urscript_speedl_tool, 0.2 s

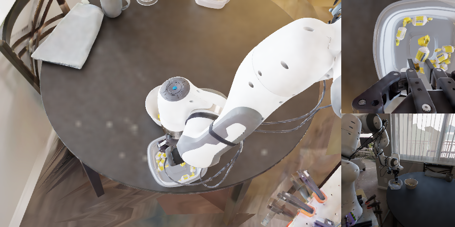R 30 1003 495, 6 100 3, -94 7 -33, 20. Camera 1082, 0 85 53, 100 0 0

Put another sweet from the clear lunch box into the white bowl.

speedl(in_tool([-0.145, -0.005, -0.041, -0.05, 0.02, 0.27]), a=5)
rq_move(254)
